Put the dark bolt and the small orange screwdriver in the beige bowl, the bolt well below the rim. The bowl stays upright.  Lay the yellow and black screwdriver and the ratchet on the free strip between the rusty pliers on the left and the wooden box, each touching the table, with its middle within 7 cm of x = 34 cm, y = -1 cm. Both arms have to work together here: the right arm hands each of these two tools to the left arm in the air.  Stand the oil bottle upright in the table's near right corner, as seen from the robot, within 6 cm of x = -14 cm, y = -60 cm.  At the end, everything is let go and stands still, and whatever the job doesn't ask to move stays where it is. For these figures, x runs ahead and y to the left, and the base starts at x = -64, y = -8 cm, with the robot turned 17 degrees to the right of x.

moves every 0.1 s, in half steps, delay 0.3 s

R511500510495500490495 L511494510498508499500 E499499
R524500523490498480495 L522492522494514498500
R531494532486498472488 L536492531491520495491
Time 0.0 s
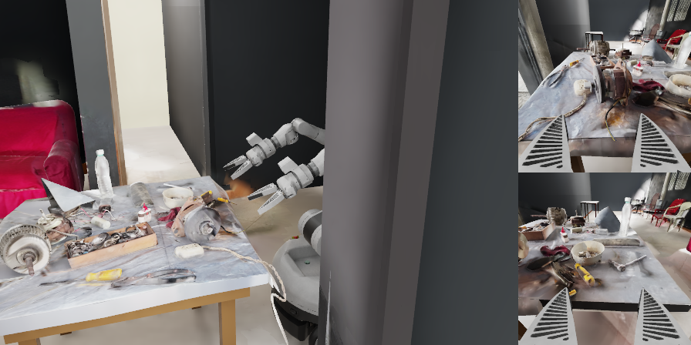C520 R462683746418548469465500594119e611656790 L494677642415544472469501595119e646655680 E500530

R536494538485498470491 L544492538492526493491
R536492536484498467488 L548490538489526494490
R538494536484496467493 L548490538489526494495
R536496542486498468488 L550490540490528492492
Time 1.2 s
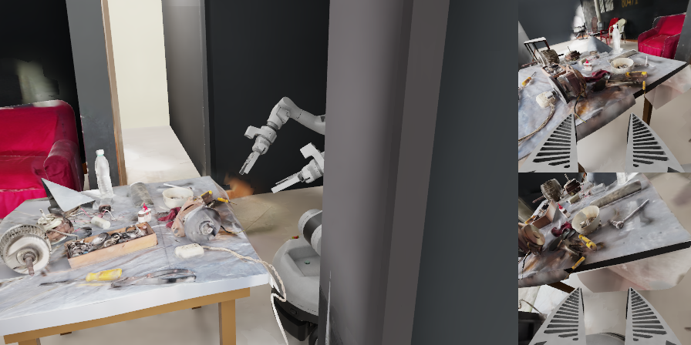C520 R481686760451574454475539589075e591645820 L517668666414550511523519595087e667647655 E500530

R543536616531558470493e466318687 L544482538489528496494
R535534628532562475491e452292640 L544482538489528496492
R531526633531566477494e445280593 L545484541489528496494
R528520641531570477491e439274555 L546482539489528496491
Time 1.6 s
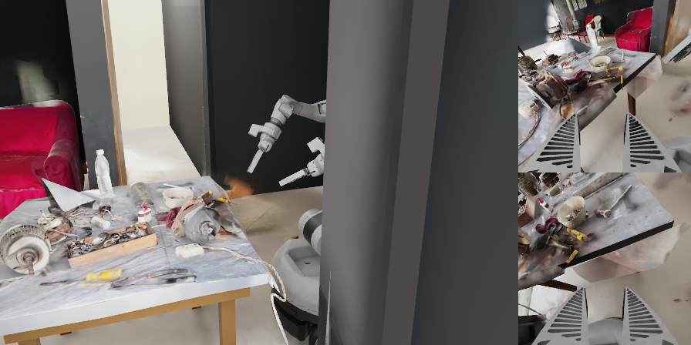C520 R488686760454582464490535593063e588636837 L525665673419554522539524589077e672640648 E500530

R528514649533576477494e434260520 L546480539489528496494
R526510659535582478491e432268489 L544480538489528496492
R520502670540584482493e432278464 L540478537489528496495
R509490672541580486492e440302448 L533482532491524497494
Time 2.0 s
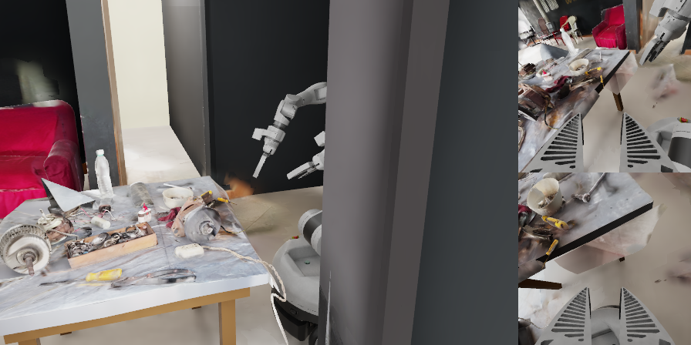C520 R496693762460590482509523597050e579613846 L536662683427559535559528576064e675631641 E500530

R495474665543574491500e447328438 L528484529492520499500
R471456629533554503500e466374452 L518490517496510501500
R453444562518526510500e484430473 L506496506
R474466508502506507500
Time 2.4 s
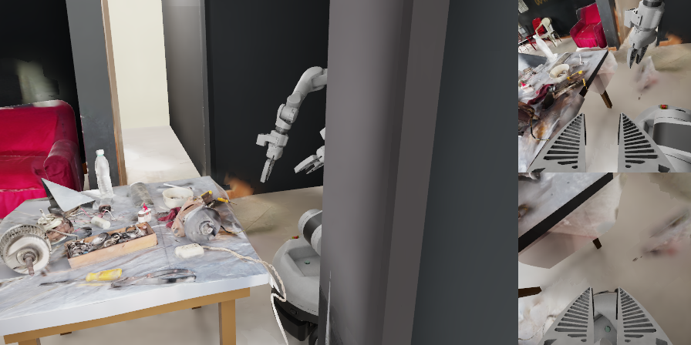C520 R506702777474596508541504591039e571594842 L543658690435563542571531563055e676624637 E500530

R494492500
hold
hold
hold
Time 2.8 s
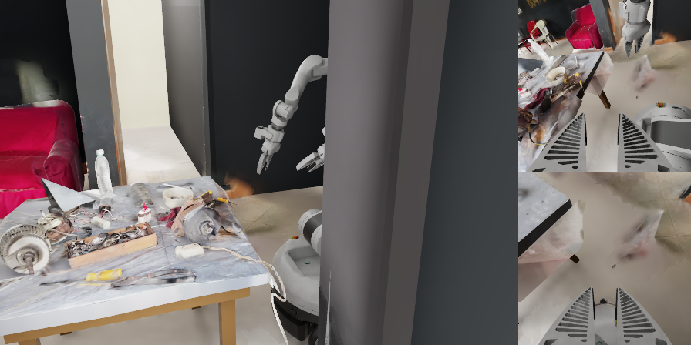C520 R501695785471594518551499586039e568583837 L543658690435563542572532562055e676623637 E500530

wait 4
B505500500
B510501500
B515501500
B519501500
B521502500
B522502500
B522502500
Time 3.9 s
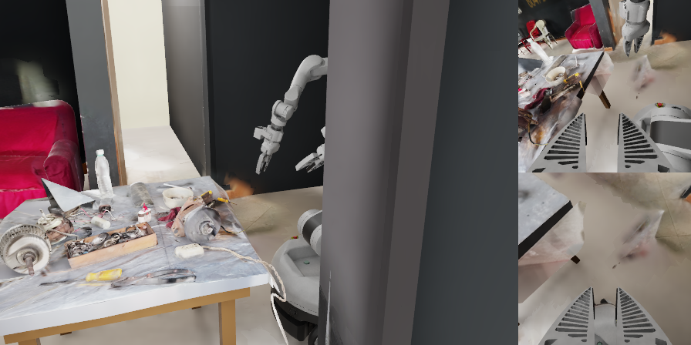C520 R499695785471594518552500586039e566582837 L542658690436564543572532562055e675623636 E500530

B522503500
B522503500
B522503500
B522504500
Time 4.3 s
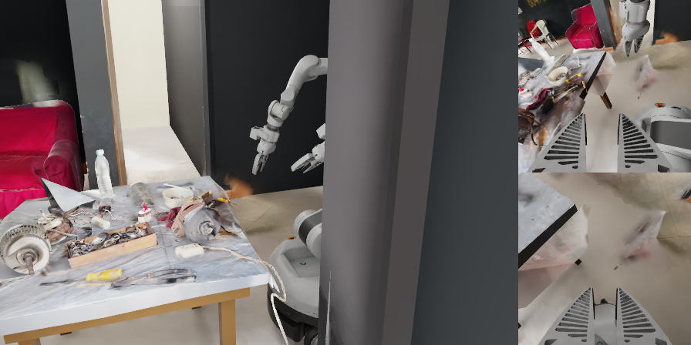C520 R494695783471594518552500586039e561582835 L537658688436564543572532562055e670623634 E500530

B522504500
B522504500
B522504500
B522504500
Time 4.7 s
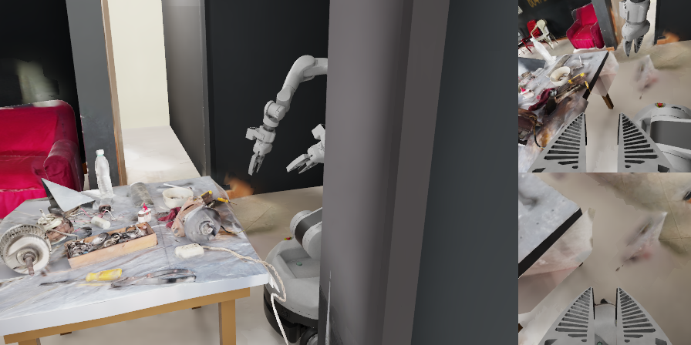C520 R489695781471594518552500586039e557582834 L533658687436564543572532562055e665623633 E500530

B522504500
B522504500
B522504500
B522504500
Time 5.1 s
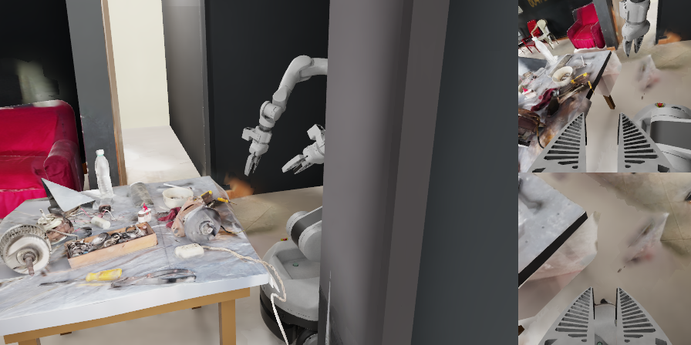C520 R485695780471594518552500586039e553582832 L529658685436564543572532562055e661623631 E500530

B522504500
B522504500
B522503500
B522503500
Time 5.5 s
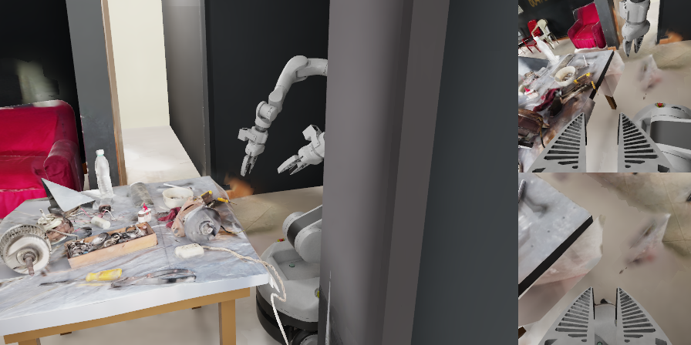C520 R480695777471594518552500586039e548582830 L523658683436564543572532562055e656623629 E500530

B522503500
B522504500
B522504500
B522504500
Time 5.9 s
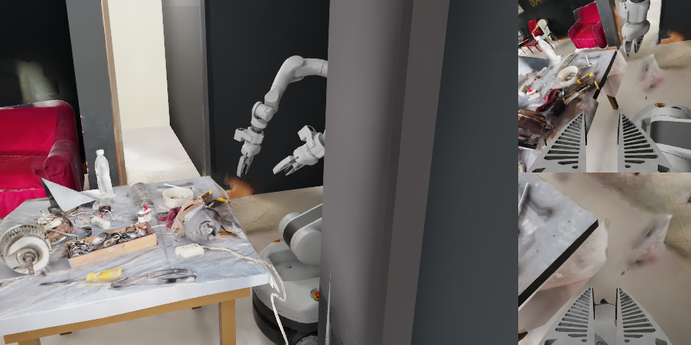C520 R476695776471594518552500586039e544582828 L519658681436564543572532562055e652623627 E500530

B522504500
B522504500
B522504500
B522504500
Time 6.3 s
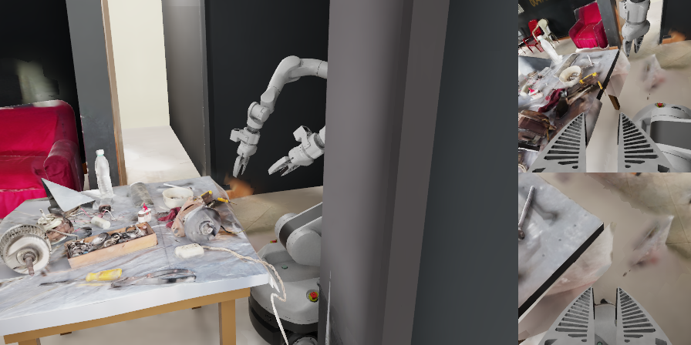C520 R471695774471594518552500586039e538582826 L514658679436564543572532562055e647623625 E500530

B522504500
B522504500
B522504500
B522504500
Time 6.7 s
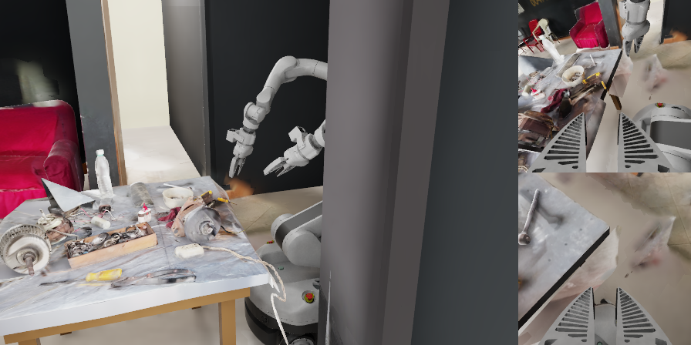C520 R467695772471594518552500586039e534582824 L510658677436564543572532562055e643623623 E500530

B522504500
B521504500
B521504500
B521503500
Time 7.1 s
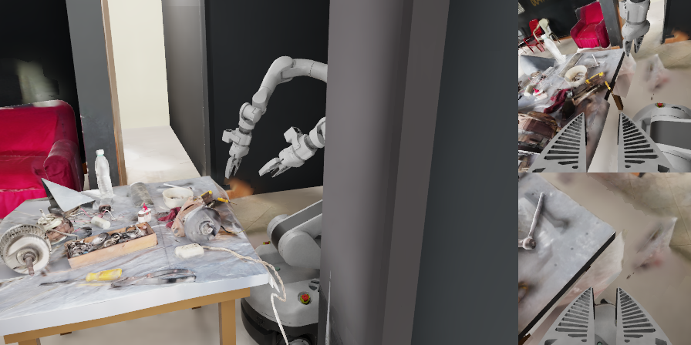C520 R462695770471594518552500586039e530582822 L506658675436564543572532562055e638623621 E500530

B522503500
B522503500
B522504500
B522504500
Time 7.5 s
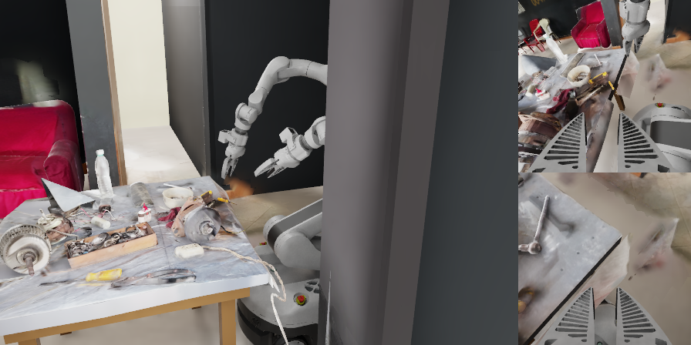C520 R458695768471594518552500586039e525582820 L501658673436564543572532562055e634623619 E500530

B522504500
B522504500
B522504500
B522504500
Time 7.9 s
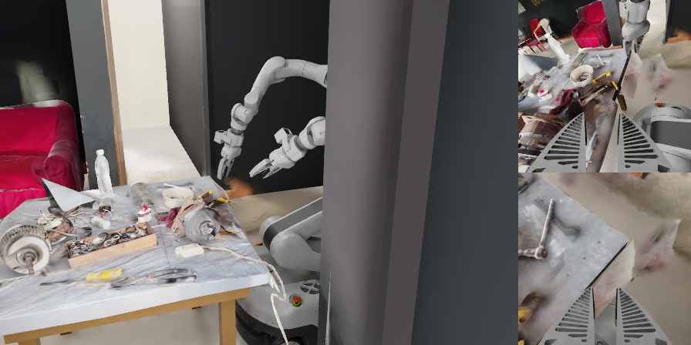C520 R453695766471594518552500586039e521582819 L496658671436564543572532562055e629623617 E500530

B522504500
B522504500
B522504500
B522504500
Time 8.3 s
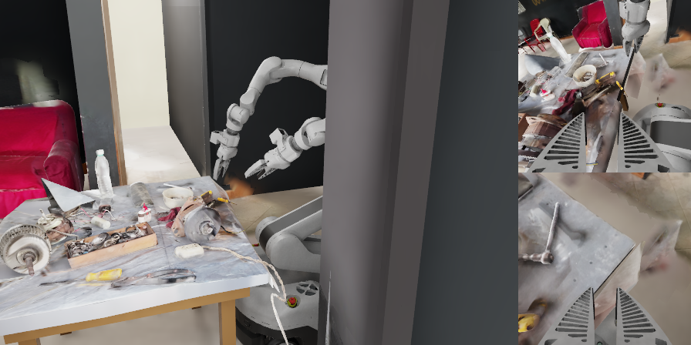C520 R448695764471594518552500586039e516582816 L491658669436564543572532562055e624623615 E500530

B522504500
B522504500
B522504500
B522504500
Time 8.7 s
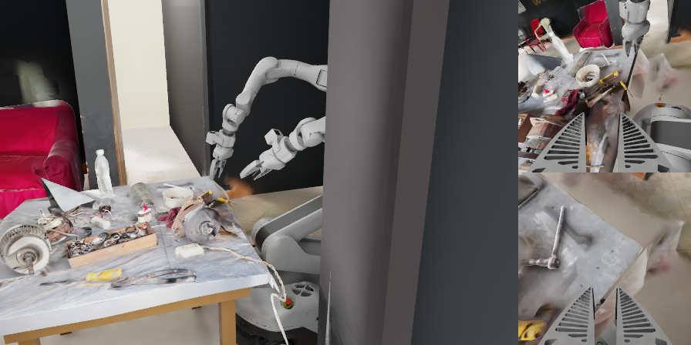C520 R444695762471594518552500586039e512582815 L487658667436564543572532562055e620623613 E500530

B522503500
B522503500
B522503500
B522504500
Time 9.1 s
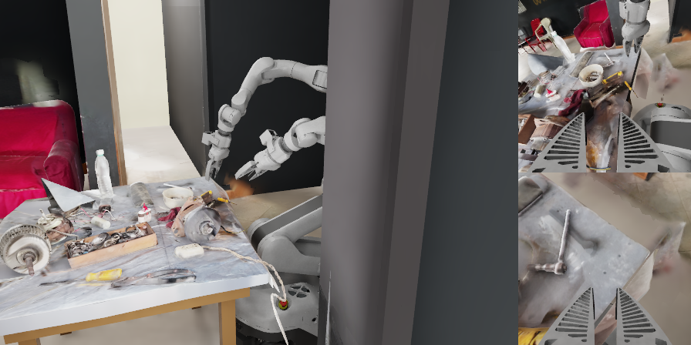C520 R440695760471594518552500586039e507582813 L483658665436564543572532562055e616623611 E500530

B522504500
B522504500
B522504500
B522504500
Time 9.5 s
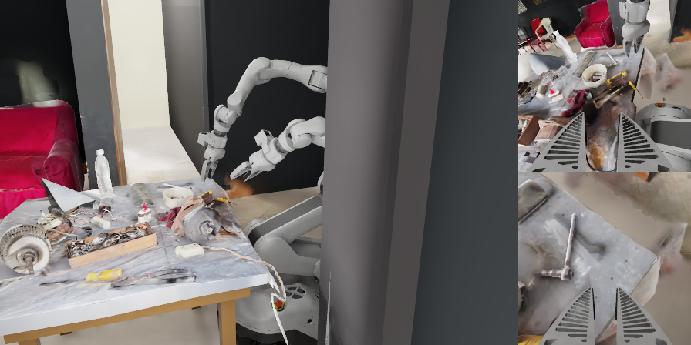C520 R434695758471594518552500586039e502582811 L478658663436564543572532562055e610623609 E500530

B522504500
B522504500
B522504500
B522504500
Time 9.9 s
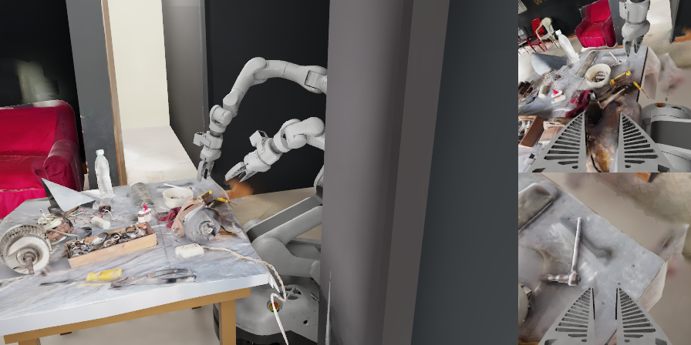C520 R430695757471594518552500586039e498582809 L474658662436564543572532562055e606623608 E500530

B521504500
B521504500
B521504500
B522504500
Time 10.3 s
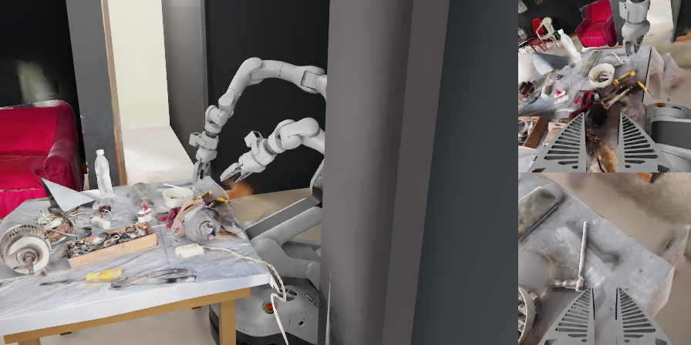C520 R426695755471594518552500586039e493582807 L469658660436564543572532562055e602623606 E500530

B522504500
B522503500
B522503500
B522503500
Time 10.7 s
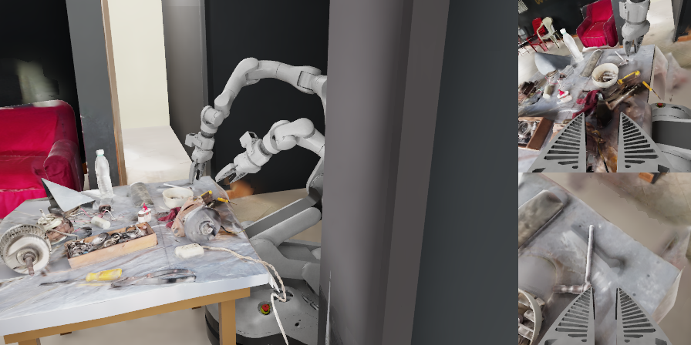C520 R421695753471594518552500586039e489582805 L465658658436564543572532562055e597623604 E500530

B522504500
B522504500
B522504500
B517504500
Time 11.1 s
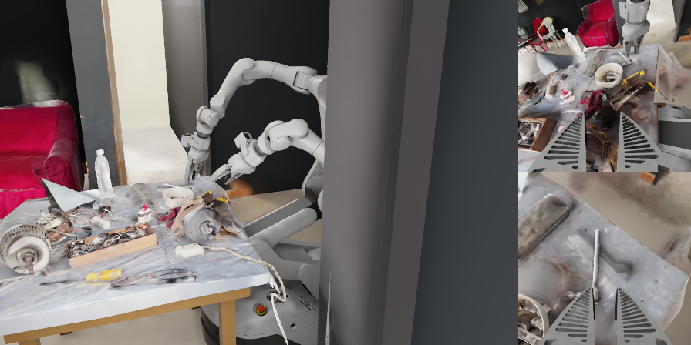C520 R417695751471594518552500586039e484582803 L460658656436564543572532562055e593623602 E500530

B512503500
B507503500
hold
hold
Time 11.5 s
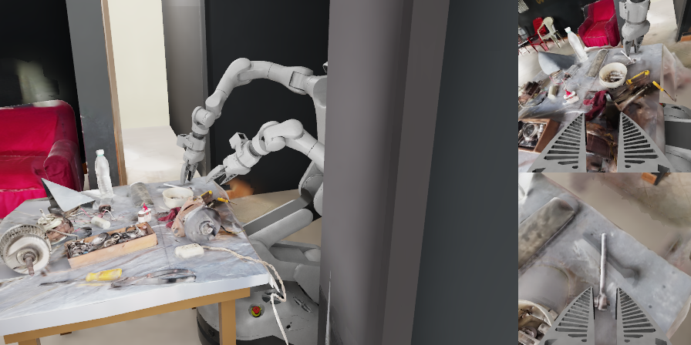C520 R412695749471594518552500586039e480582801 L455658654436564543572532562055e588623600 E500530

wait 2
R497504501
R496508501
R495512502
R497514501
R497514501
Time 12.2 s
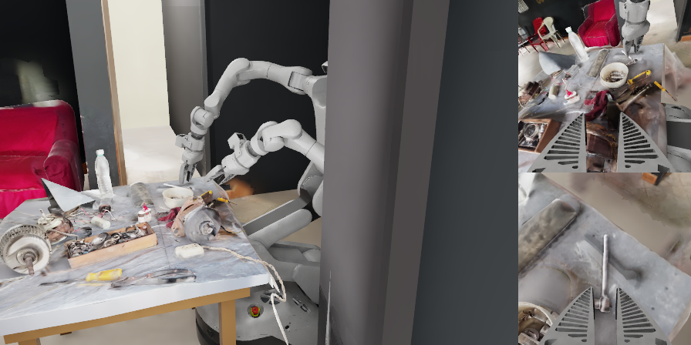C520 R411695749471594517552500585039e479583801 L455658654436564543572532562055e588623600 E500530

R497514501503500499500
R497514501
R497514501
R500514500e500520500
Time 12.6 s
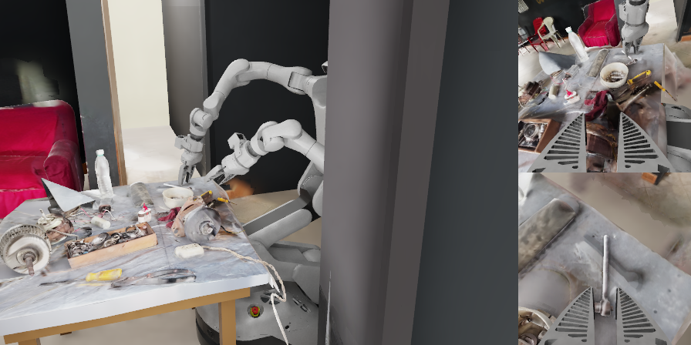C520 R410697749471594518552500585039e479584800 L455658654436564543572532562055e588623600 E500530

R498514499e500520500
R500518506
R498514506
R496512501
